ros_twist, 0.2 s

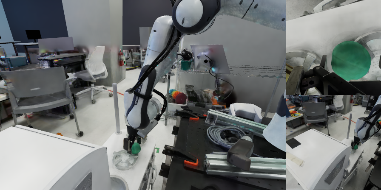R 562 -62 48, -1 0 -100, 17 99 -1, 87. Camera 281 512 627, 35 -86 -38, -93 -38 0

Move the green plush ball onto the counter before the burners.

twist: {linear: {x: 0.000, y: 0.000, z: 0.000}, angular: {x: 0.01, y: -0.01, z: -0.02}}
gripper: {position: 0.047}
